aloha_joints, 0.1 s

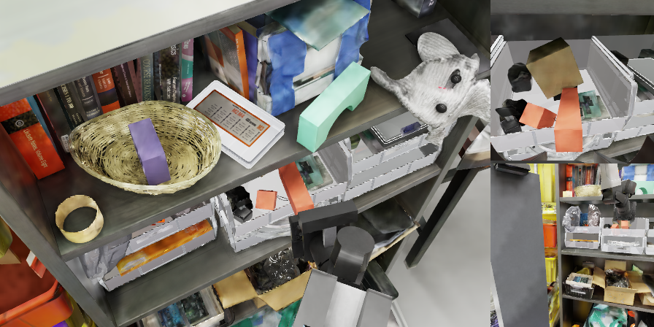R joints -15 163 88 53 -31 -15, 589 -73 224, 90 30 -32, 33 -94 5, 55. Camera 146 0 1134, 53 6 -85, 11 -99 0
[-0.256, 2.843, 1.542, 0.916, -0.543, -0.259, 0.75]

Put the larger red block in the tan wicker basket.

[-0.250, 2.841, 1.550, 0.901, -0.536, -0.266, 0.74]
